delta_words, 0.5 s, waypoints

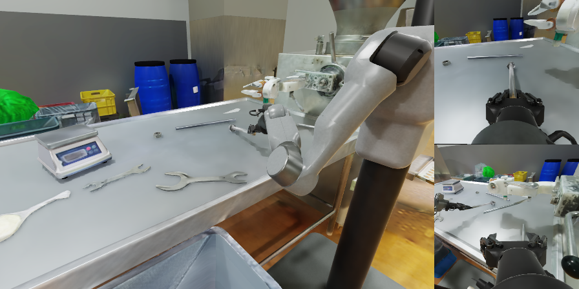R 733 236 1181, -72 58 37, 46 1 89, 89. L 169 423 1090, -27 52 81, 95 0 31, 20. Camera 506, 0 41 91, 100 1 0

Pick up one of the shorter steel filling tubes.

L left 46 up 11 away 36 tipaway 0 close 20
